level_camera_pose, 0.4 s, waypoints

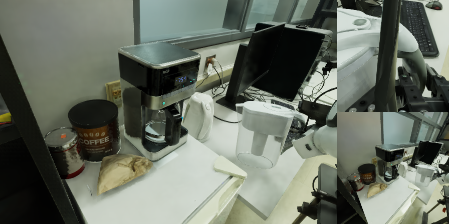R 561 439 575, 31 50 81, 93 0 -36, 25. Camera 660, 4 56 83, 100 -7 0
R640610394531550581593500464025

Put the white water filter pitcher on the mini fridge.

R623581386540547579588504453000
